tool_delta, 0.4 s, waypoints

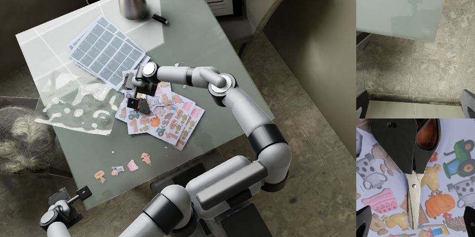R -152 1316 450, 0 100 0, -97 0 25, 87. L -403 1283 -31, 0 100 0, 59 0 -81, 87. Camera 1391, 0 97 24, 100 0 0

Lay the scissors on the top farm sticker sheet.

R498499482501499500501 L500499500500500499501
